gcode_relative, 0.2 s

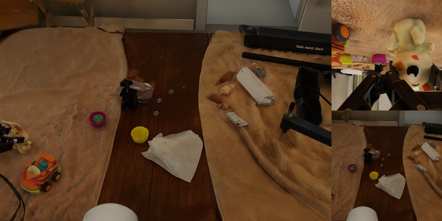R 634 200 77, 31 -81 -50, 93 37 -2, 49. Camera -206 -37 892, 68 -21 -70, -31 -95 -2

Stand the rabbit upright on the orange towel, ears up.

G91 G1 X0.4 Y0.1 Z0.0 A-0.2 B0.0 C0.2 S9.8
